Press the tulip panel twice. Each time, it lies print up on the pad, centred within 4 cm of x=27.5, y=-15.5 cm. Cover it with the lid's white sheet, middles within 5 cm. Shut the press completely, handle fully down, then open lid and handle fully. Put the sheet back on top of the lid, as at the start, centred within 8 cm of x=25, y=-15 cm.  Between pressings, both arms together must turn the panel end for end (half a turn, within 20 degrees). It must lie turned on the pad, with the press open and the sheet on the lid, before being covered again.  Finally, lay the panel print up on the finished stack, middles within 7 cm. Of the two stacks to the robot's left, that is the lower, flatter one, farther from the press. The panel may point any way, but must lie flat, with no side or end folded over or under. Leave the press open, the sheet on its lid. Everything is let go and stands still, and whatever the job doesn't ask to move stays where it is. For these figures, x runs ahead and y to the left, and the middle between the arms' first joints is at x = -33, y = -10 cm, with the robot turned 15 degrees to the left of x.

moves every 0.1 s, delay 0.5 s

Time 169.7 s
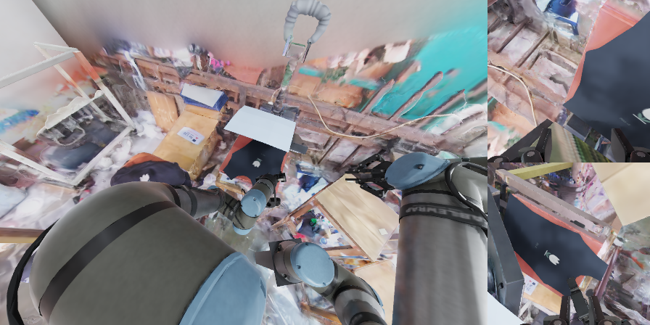C556 R598602308460582541497543410020 L548651335547557568416553513058

L476473479499489481500
L475472488499488481500
L475471497499488482500
L475469514499489482500
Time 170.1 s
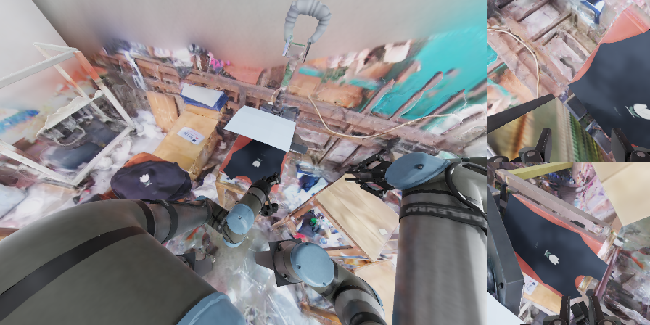C556 R598602308460582541497543410020 L539640326549546574432574499058

L475467524499490482500
L474465535499490482500
L474463540499489483500
L477466539499490485500
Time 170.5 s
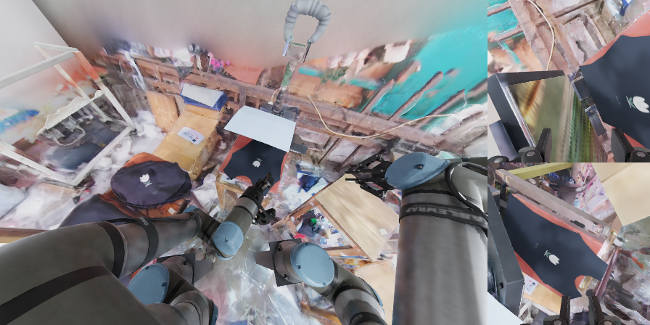C556 R598602308460582541497543410020 L531631320548536580450586491058

L480470535499492486500
L486479525499495490500
L490485518500496493500
L496493508500498497500
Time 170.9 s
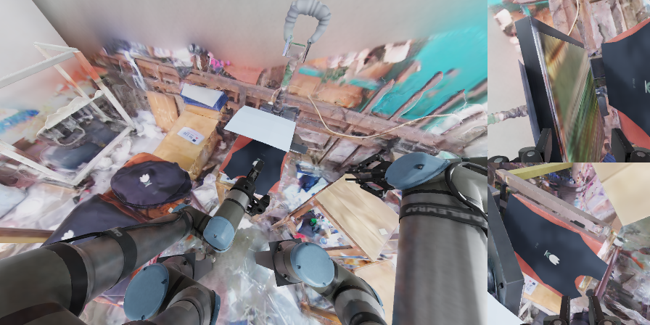C556 R598602308460582541497543410020 L521619329544527586473595484058

L498497504
hold
hold
hold
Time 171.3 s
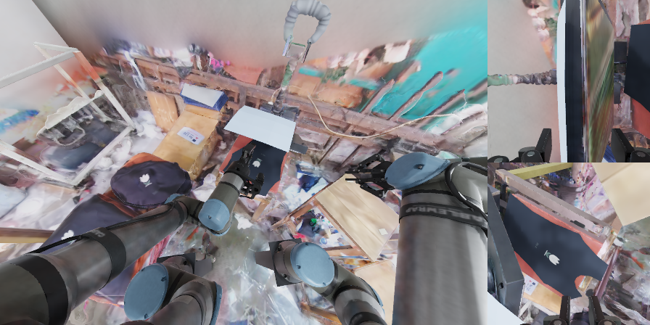C556 R598602308460582541497543410020 L514609341539522590490598481058

L505500512
L515505537
L525512558
L524515554
L513509528
L504503507
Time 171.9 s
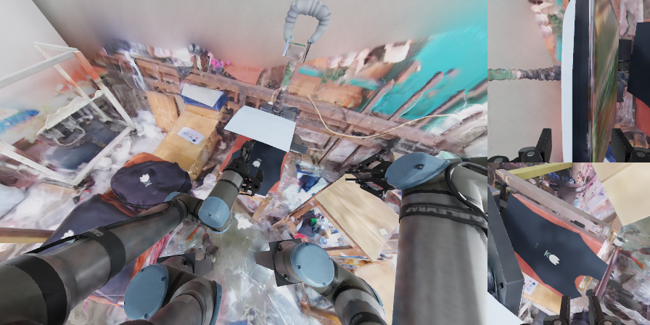C556 R598602308460582541497543410020 L514608343538521590492598481058

hold
hold
hold
L500501500500500500460
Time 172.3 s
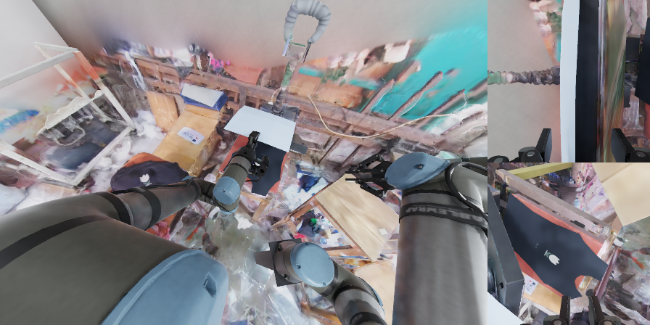C556 R598602308460582541497543410020 L522612361538521590492598481058

L500501500500500500460
L500500500500500500460
L500500500500500500460
L500500500500500500472
L500500500500500500483
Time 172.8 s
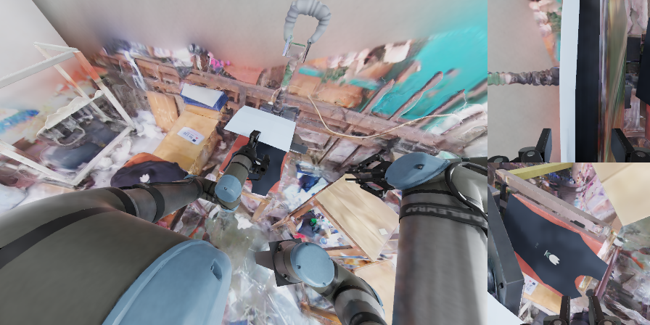C556 R598602308460582541497543410020 L522612360538521590492598481058

L500501500499500500490
L500501500499500500491
L500501500500500500491
L499496497
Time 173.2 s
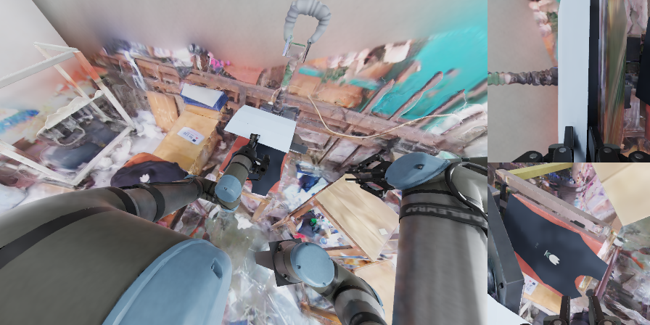C556 R598602308460582541497543410020 L522612360538521590492598481014

L497492494
L495482486498499500491
L493474480
L491467469496499501491
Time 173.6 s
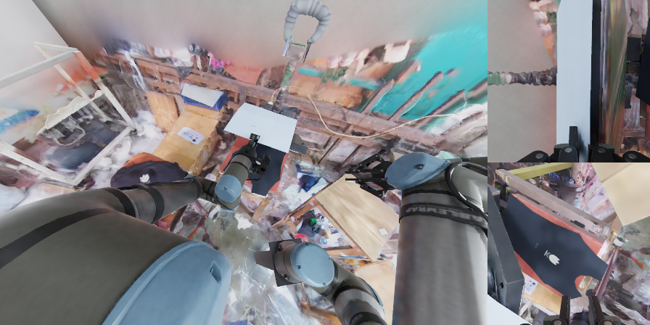C556 R598602308460582541497543410020 L522612360538521590492598481010

L490466463494499503491
L491467456491499504491
L491470454490500505491
L491472452489500504491
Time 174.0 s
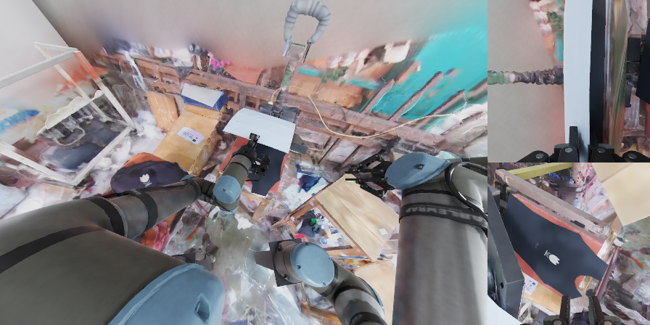C556 R598602308460582541497543410020 L521608357538522590492598480009

L491471452488500505491
L492469453489500504491
L491469453489500505491
L492473458490500504491
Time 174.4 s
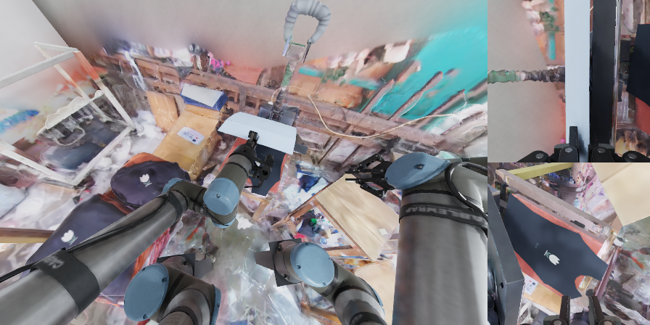C556 R598602308460582541497543410020 L517597343536531588489595471009

L493476462491500504491
L495483473494500502491
L497487481496500501491
L499493492
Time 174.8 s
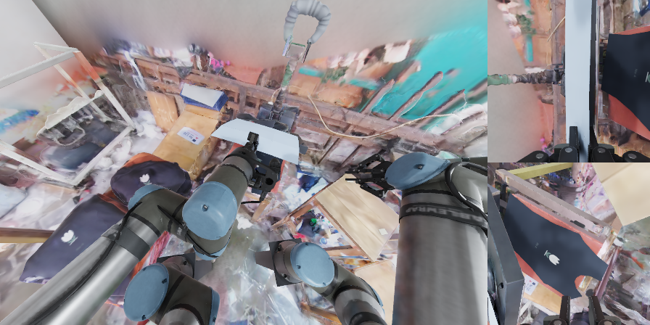C556 R598602308460582541497543410020 L514586324533548581482588455009

L500495497
L500497500
L500497500
hold
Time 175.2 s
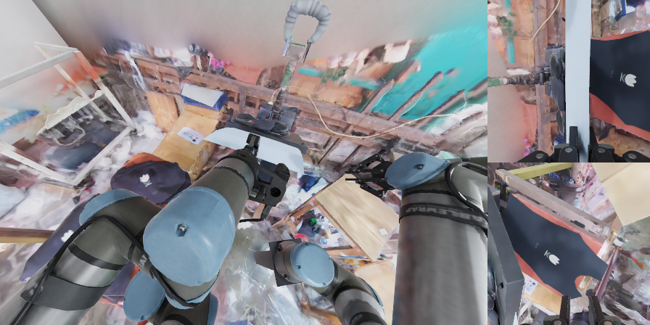C556 R598602308460582541497543410020 L512580313531557576479582447009

hold
L501511502
L503539507498500501491
L504576509496500502491
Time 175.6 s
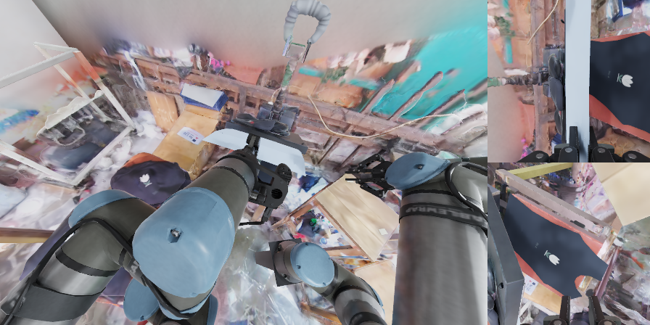C556 R598602308460582541497543410020 L512579312531558576479582446009

L502602504495500503491
L498607495495500503491
L494593487495500502491
L494562488497500501491
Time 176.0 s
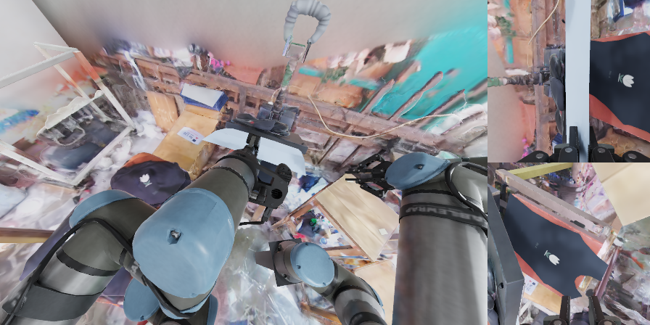C556 R598602308460582541497543410020 L512581312531557576479582447009

L497529493
L500508498
hold
hold
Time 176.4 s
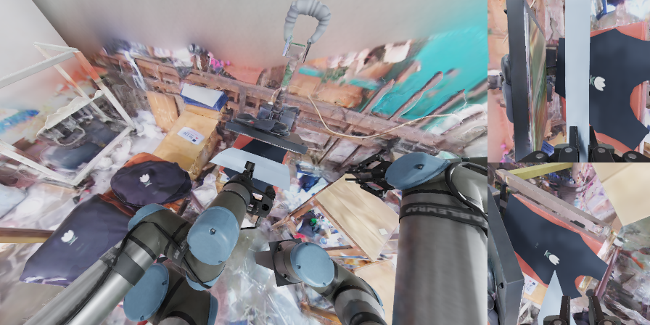C556 R598602308460582541497543410020 L512619312529563572476578441009

hold
hold
L500501502
L503500508
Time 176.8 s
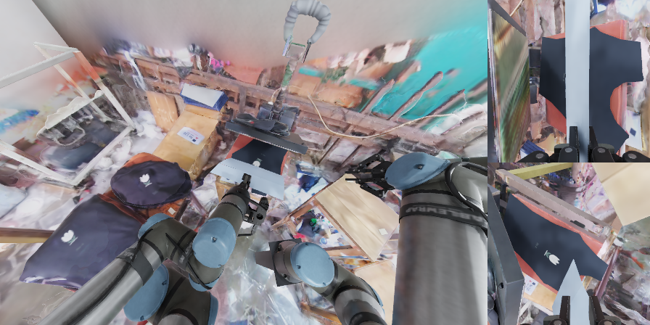C556 R598602308460582541497543410020 L511626310529564571476577441009

L507500517501501499491
L512500527503501499491
L515503536504500498491
L518506543505500498491
L519511548506500497491
L520517550506500497491
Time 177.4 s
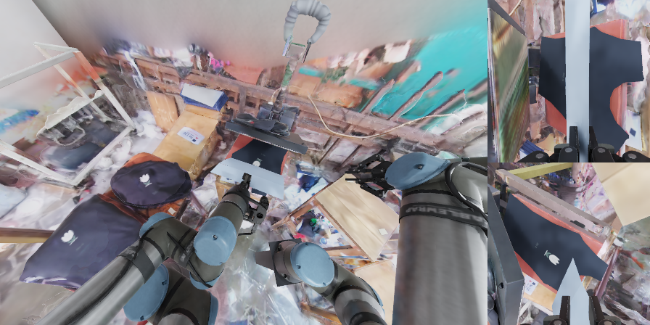C556 R598602308460582541497543410020 L512626312529564571476577441009

L520524552506500497491
L519530551507500497491
L516537548507500497491
L514543544507500497491
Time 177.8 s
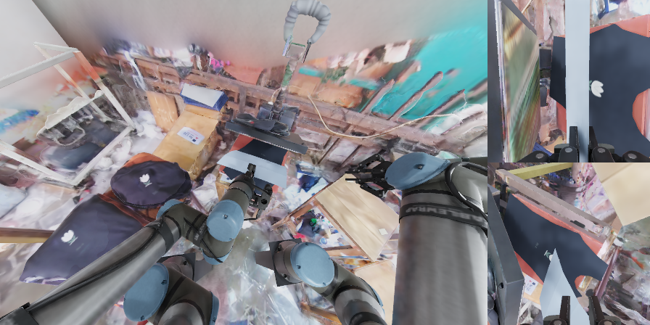C556 R598602308460582541497543410020 L518628327531558575478581446009

L511548539507500498491
L508552532507500498491
L505553524506500498491
L502552518506500498491
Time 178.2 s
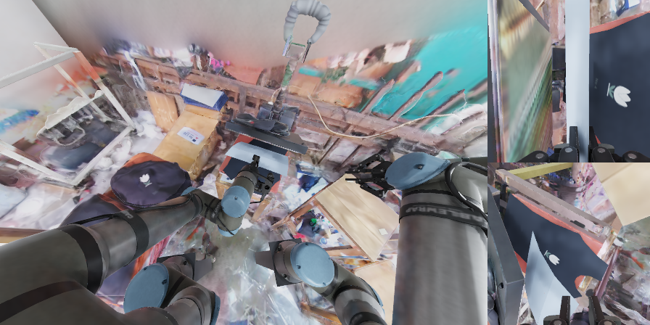C556 R598602308460582541497543410020 L524637344533551579481586452009

L501548512506500498491
L499543507505500498491
L498535502504500498491
L498527500
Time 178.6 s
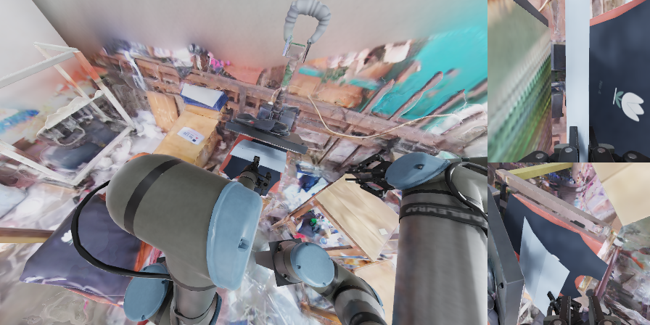C556 R598602308460582541497543410020 L528654357534543584484590460009

L499517500
L499507501
hold
hold
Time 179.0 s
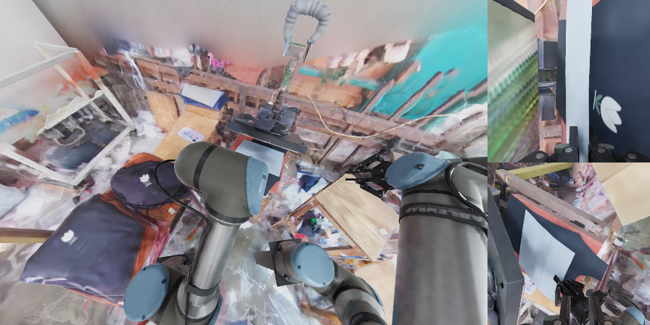C556 R598602308460582541497543410020 L528671361535536586487593466009

hold
hold
L500500500501500500514
L500500500501500500513
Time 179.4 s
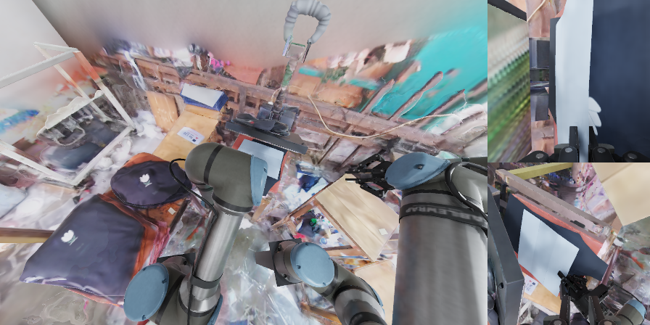C556 R598602308460582541497543410020 L527677361535535587487594468009

L500500500500500500513
L500500500500500500505
hold
hold
hold
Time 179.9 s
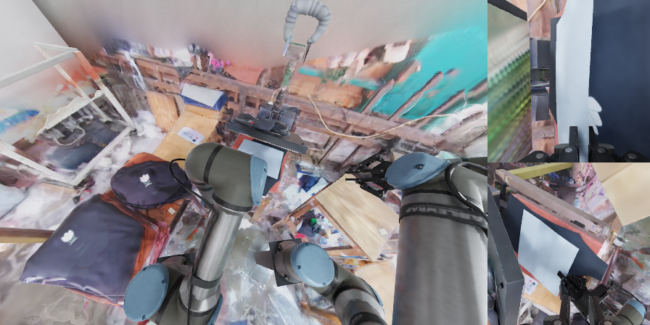C556 R598602308460582541497543410020 L527677361536534587487594468013

hold
L499498497500500500536
L498496493500500500536
L494489485500500500536
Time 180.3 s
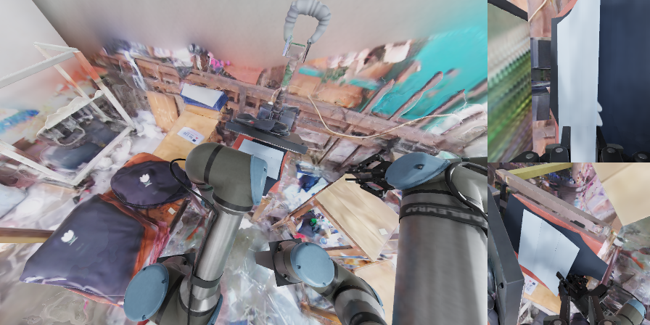C556 R598602308460582541497543410020 L527677361536534587487594469022

L492483480500500500524
L488473473500500500512
L487466469
L485457465499500501500
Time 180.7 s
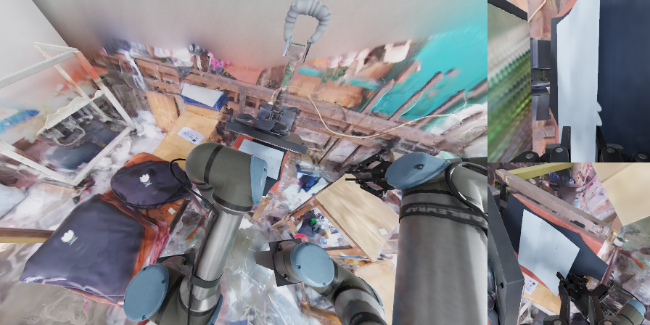C556 R598602308460582541497543410020 L527677360536534587487594468034

L485453465
L485448469498500501500
L487446473
L491442481
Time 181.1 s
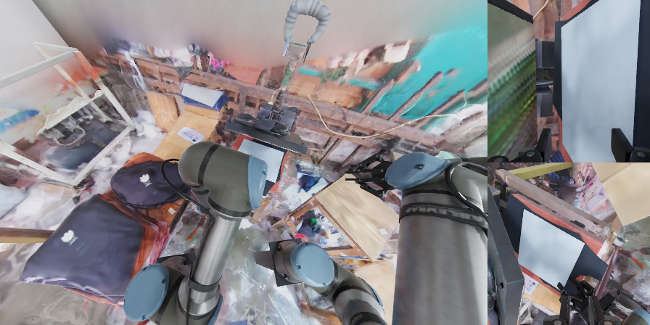C556 R598602308460582541497543410020 L523669351535535587487594468058

L494441486
L496437494
L498436498
L501435505
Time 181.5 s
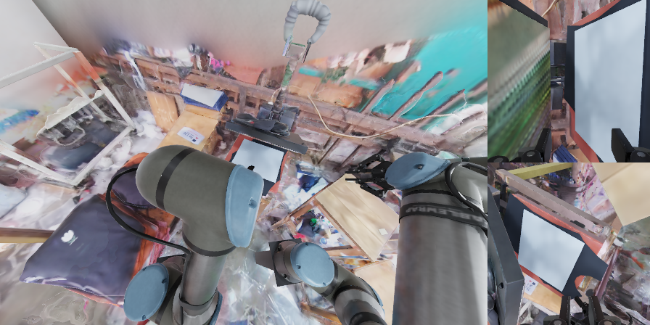C556 R598602308460582541497543410020 L518651339535537586486593466058

L503437509
L506439515
L508440520501500499500
L510441524
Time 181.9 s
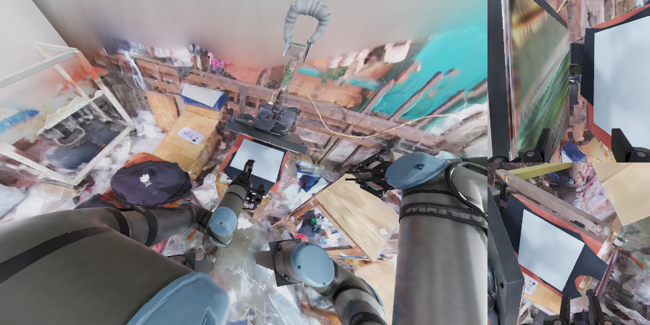C556 R598602308460582541497543410020 L516632336535537586486593465058

L511442526502500499500
L512442527
L512443528502500500500
L513445530
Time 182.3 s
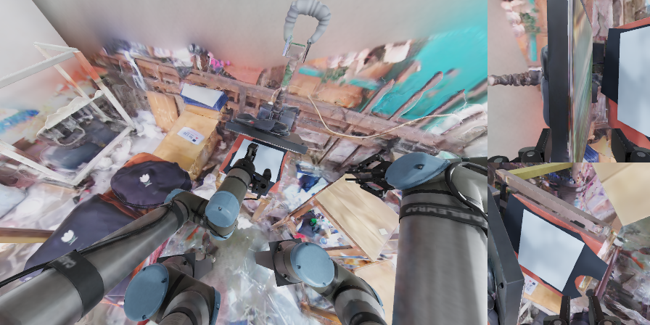C556 R598602308460582541497543410020 L518609340535537586486593466058

L514447532502500499500
L516451536
L517453538
L519455541
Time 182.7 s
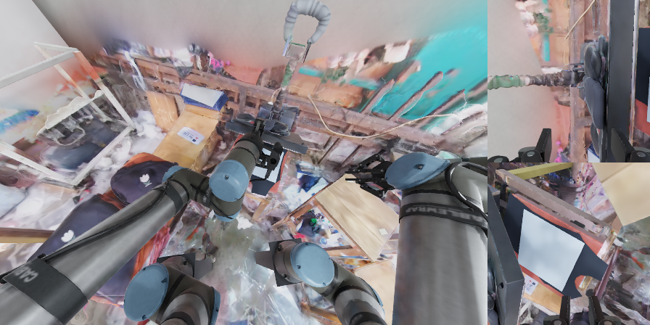C556 R598602308460582541497543410020 L522588350535535587487594467058

L520455541
L520456542
L520456542
L519456542
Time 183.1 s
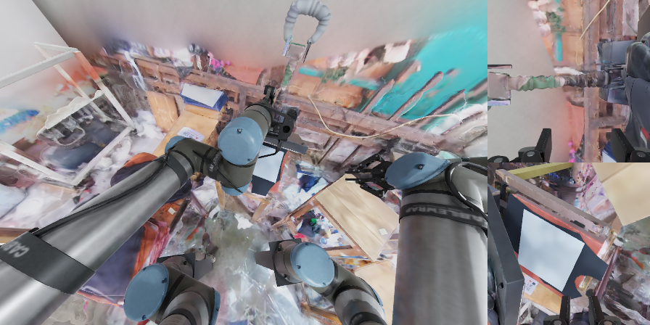C556 R598602308460582541497543410020 L528567364536534587487594469058

L519456541
L519456541
L520456541
L520456542
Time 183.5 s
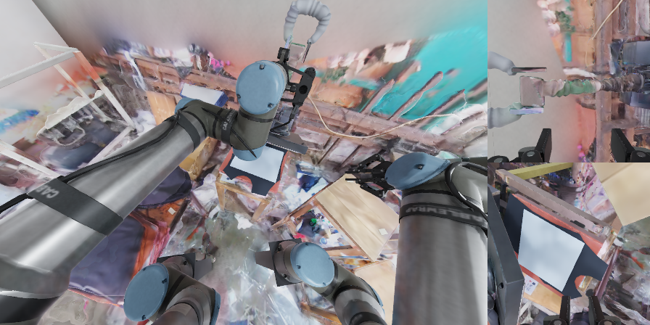C556 R598602308460582541497543410020 L535551379536534587487594469058

L520456542
L517462538
L516466533
L511477523
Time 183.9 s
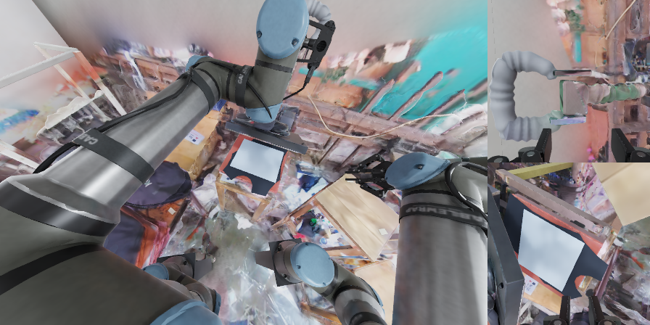C556 R598602308460582541497543410020 L542535394536534587487594469058

L508483517
L503493508
L502497503
hold
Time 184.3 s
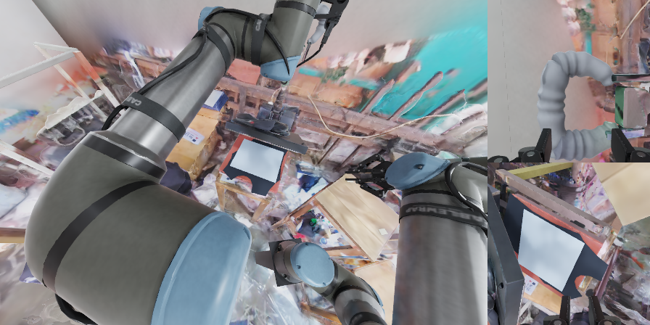C556 R598602308460582541497543410020 L549520409536534587487594469058

hold
hold
hold
R500500500500500500520 L501501505
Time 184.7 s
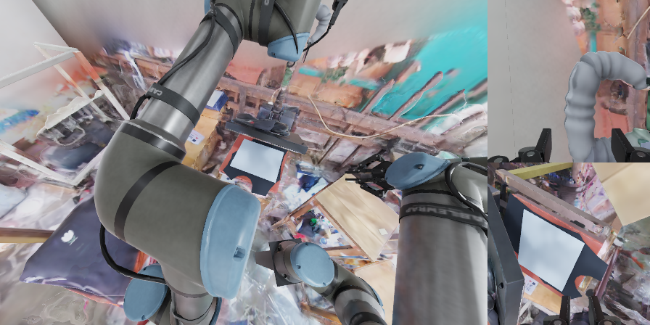C556 R598602308460582541497543410020 L551516413536534587487594469058

R500501500500500500520 L502503511
R500501500500500500518 L504505515
R500501500500500500505 L504506516
R499501500 L504505512
R499502500 L504505513
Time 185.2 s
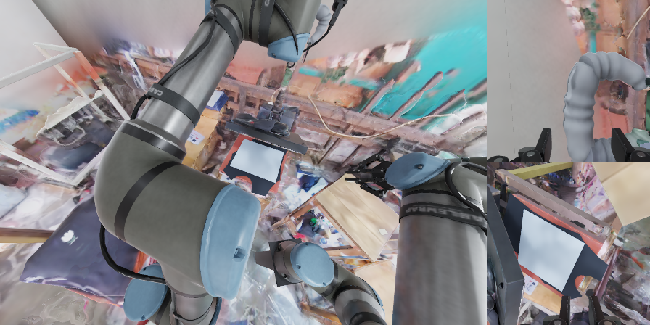C556 R598602308460582541497543410021 L551516413536534587487594469058

R499503500500501500500 L505505513
R500503500 L506506515
R499503500 L506507515
R499503500499501500500 L506507515
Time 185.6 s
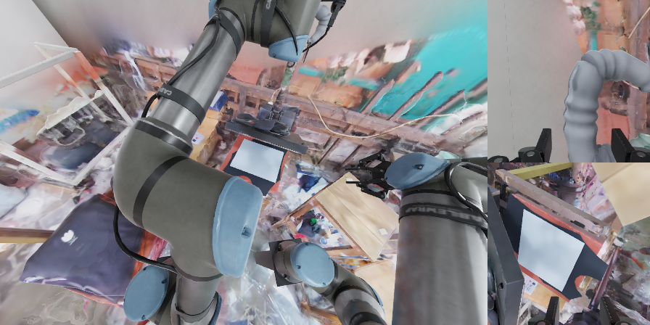C556 R598602308460582541497543410040 L552517418536533587488594469058

R498504500 L506507515
R499505499499501499500 L506507515
R499504499 L505505513
R499505499499502499500 L503509508
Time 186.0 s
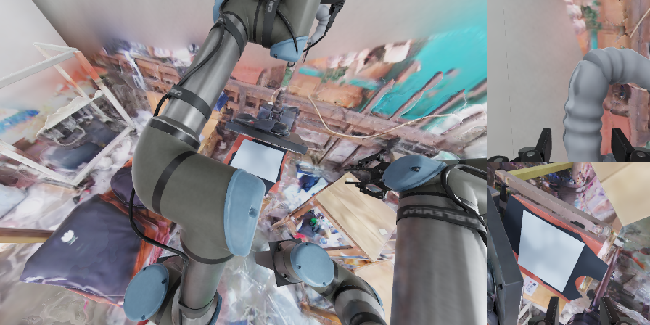C556 R597603308460582541496543410040 L554519422536533587488594469058

R498506500 L501513503
R497507500 L497513495497500501500
R498505500499501500500 L495505489496500502500
R499504500 L493503485494500503500
